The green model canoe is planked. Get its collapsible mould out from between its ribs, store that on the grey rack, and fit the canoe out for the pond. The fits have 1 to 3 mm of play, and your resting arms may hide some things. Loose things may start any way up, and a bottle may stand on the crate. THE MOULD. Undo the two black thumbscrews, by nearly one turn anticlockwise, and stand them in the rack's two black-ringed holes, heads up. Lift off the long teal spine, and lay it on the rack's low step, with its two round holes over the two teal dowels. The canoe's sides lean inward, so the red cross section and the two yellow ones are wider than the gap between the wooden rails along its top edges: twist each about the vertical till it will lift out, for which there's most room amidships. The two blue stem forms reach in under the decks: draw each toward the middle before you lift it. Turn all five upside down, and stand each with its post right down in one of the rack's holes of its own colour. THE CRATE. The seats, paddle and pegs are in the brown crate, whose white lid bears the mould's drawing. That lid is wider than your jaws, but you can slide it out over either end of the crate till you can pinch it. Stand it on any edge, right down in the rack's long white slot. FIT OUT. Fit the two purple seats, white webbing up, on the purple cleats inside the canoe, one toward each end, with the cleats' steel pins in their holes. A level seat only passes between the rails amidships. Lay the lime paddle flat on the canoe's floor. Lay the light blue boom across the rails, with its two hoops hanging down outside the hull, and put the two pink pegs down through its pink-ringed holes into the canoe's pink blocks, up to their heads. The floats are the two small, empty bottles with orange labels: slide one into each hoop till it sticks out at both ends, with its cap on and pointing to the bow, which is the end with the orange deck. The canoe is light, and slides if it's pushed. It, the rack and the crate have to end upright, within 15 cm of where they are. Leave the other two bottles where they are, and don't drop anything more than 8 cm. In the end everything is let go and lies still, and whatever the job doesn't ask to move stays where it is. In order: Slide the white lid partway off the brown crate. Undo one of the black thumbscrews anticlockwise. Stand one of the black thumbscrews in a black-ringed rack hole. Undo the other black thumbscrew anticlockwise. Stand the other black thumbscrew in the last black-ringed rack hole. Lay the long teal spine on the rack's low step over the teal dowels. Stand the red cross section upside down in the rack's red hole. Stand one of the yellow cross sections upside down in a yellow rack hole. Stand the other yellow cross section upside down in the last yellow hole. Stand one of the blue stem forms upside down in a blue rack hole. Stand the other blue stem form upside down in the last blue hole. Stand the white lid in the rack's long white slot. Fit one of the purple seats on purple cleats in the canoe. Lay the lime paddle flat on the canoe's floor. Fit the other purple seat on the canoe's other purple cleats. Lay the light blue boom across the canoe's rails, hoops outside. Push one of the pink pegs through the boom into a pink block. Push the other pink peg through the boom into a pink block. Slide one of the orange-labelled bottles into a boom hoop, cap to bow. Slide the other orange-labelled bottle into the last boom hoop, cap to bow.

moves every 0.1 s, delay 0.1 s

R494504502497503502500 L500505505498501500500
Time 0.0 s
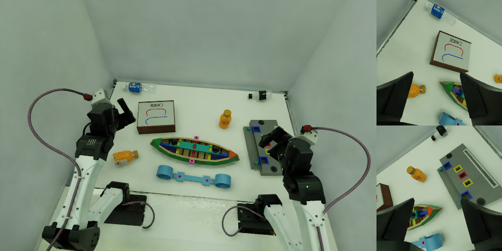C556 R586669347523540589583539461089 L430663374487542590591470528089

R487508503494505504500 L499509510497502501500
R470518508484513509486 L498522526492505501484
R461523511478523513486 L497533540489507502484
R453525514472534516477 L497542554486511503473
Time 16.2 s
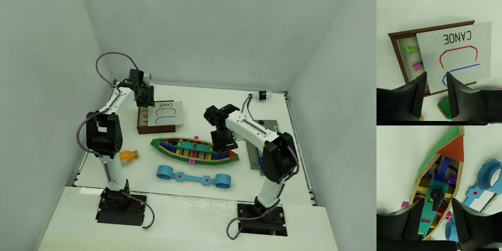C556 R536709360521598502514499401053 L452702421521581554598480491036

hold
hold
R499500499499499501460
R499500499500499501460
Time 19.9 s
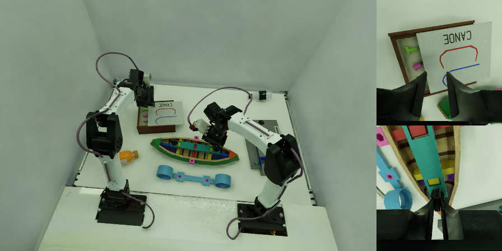C556 R535709361483598506538501593011 L452702421521581554598480491036

R495491500503497502490
R495491500503498502490
R495491500503498502490
R495491500503498502490
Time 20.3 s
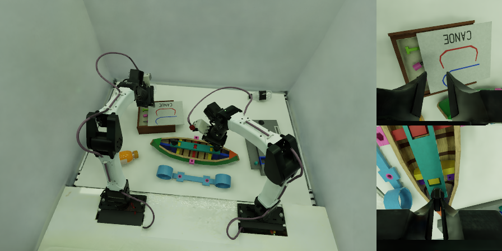C556 R535709361483598506537501593011 L452702421521581554598480491036

R495491500503498502490
R495491500503498502490
R495492500503498502490
R496493501
R496496501
R497499501
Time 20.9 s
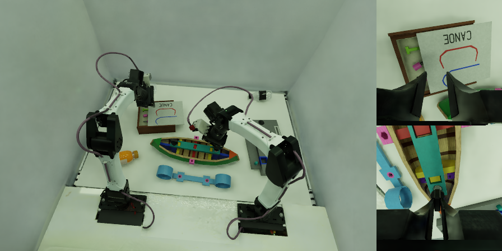C556 R534707361482598507535499593011 L452702421521581554598480491036

R497501501
R498501501
R498502501
R498502501
R498502501
R498501501
R498501501
R498501501
R498501501
R498497501 L503499494500505501500
R498493501 L507499489500510503500
R498489500 L517497474499524507500
R501487499 L527493462498537510500
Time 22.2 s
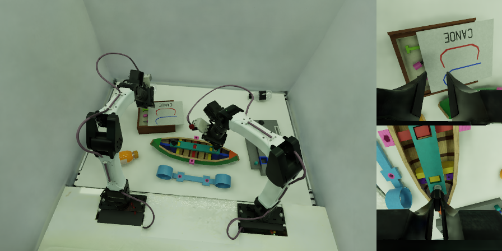C556 R533705362480598509535498594011 L452703419522582553598483487036

R509479495498503498490 L539491446497551514507
R517470493497506498490 L548491435496560516507
R542471485496514498490 L549494428494566518509
R566474478496523497490 L546497425493567520505
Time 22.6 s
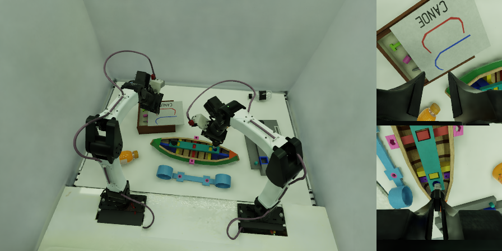C556 R533699363479597511535497594011 L461700407531585542586494449043

R587481473496531497490 L542498425492568520506
R594489468494534497490 L540495426493568520500
R592500467493534496490 L539489428494568519500
R588509468492533497490 L537486430495567519500
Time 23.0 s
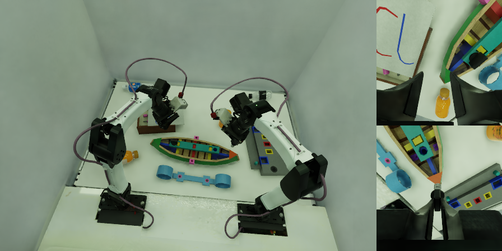C556 R559689357482596520562496578011 L477700384531594512531502405050

R586517467491533497490 L525496446496552515500
R584520467492532498490 L512509462496537512500
R580524468493530499490 L499516481497520509500
R577527469494527500490 L493519490497510507500
